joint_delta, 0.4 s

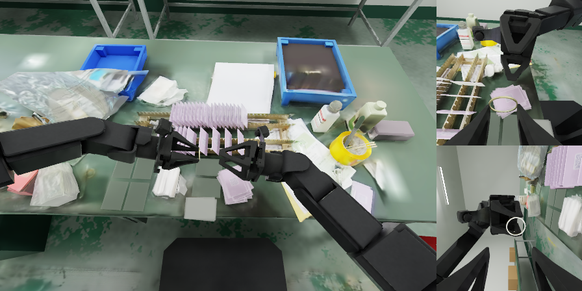R joints -4 22 35 -95 -110 4 46, 427 10 191, 17 99 0, 1 0 -100, 50. L joints 47 -49 -85 93 41 -36 9, 441 84 181, 0 -93 -36, -100 -1 2, 30. Torso joints 20. Base. Camera 217 24 618, 50 0 -87, 0 -100 0

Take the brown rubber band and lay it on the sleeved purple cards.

R492498503509496500500501 L494516502494485506525494 B500500500
